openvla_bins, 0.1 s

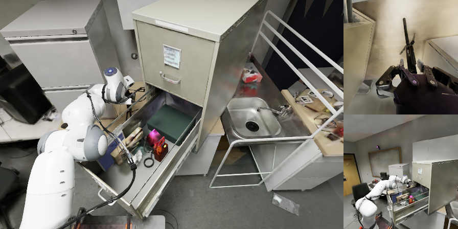R -304 -97 1189, 3 36 93, -100 -5 6, 53. Camera 1006, 0 -66 -75

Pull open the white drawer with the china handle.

128 124 116 128 128 128 152
